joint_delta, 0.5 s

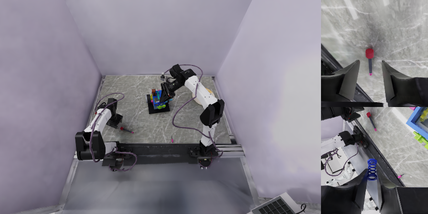R joints 29 110 114 -73 -45 11, 276 -9 260, -12 74 -66, 40 -57 -72, 20. L joints 1 70 44 -57 -12 -68, 194 314 71, 11 22 -97, 94 -35 3, 47. Camera -196 22 937, 53 -3 -85, -2 -100 2

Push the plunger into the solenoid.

R500500500500500500480 L500512492500499496501
